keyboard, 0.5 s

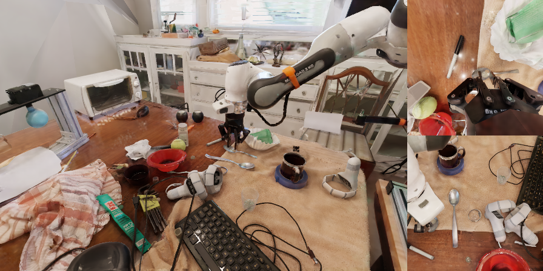R 120 481 708, 0 100 0, 85 0 -52, 26. Camera 512, -1 52 86, 100 1 0

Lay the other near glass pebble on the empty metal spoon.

> d31 r74 s66 z31
